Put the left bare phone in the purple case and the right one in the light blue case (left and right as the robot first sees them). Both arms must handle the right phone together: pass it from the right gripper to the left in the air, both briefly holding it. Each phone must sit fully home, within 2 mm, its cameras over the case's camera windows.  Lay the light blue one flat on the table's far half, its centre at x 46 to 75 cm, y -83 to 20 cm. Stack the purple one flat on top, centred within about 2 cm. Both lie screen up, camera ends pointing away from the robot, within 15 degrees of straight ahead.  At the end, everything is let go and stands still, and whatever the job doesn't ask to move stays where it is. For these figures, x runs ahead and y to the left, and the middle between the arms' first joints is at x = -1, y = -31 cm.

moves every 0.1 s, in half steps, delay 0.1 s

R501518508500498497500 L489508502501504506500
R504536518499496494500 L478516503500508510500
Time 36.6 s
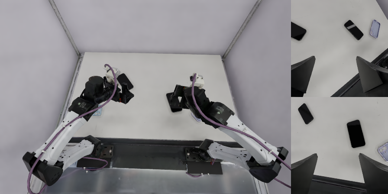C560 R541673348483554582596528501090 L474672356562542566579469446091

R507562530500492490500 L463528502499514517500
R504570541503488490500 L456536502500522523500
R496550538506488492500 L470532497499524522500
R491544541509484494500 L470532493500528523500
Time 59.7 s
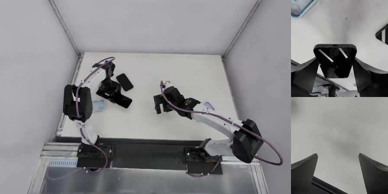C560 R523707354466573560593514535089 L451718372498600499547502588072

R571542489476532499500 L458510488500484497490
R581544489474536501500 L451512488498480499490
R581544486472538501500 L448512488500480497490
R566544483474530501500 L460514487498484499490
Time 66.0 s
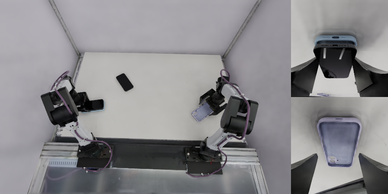C560 R595729357504599510555506417089 L403732364500600497486502599072

L500498503502500501513
hold
hold
hold
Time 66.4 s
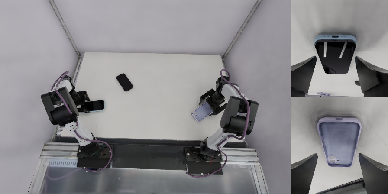C560 R595729357504599510555506417089 L404732364501600498486502599085

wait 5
L496488502503500502500
L496474505509500504500
L494458511515500507500
L493442515520500510500
L512458511512508507500
L531480506502516501500
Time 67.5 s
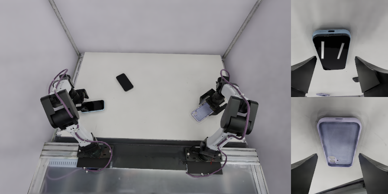C560 R595729357504599510555506417089 L403727366497600505486494599085

L552502502490524497460
L568510499482532494460
L551510499484566498460
L526508499486596502487
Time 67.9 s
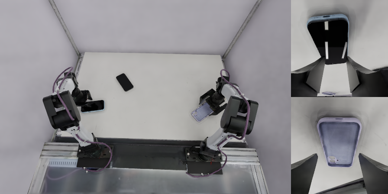C560 R595729357504599510555506417089 L410726367498600504498496600045

L506502499490622503491
L500498497492638504500
L499500494492646504500
L499500492492650504500
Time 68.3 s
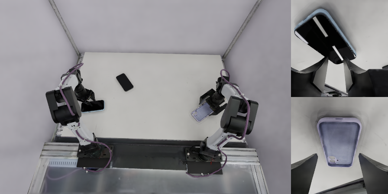C560 R595729357504599510555506417089 L412726368499600502548499587034

L495502494492652504500
L495500496494652505500
L494514501496612502500
L495524504497572500500
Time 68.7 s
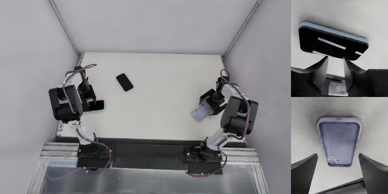C560 R595729357504599510555506417089 L413726366499600501593501537034

L495540504498536499500
L496554505500520497500
L500556503499512494500
L502550504499508494500
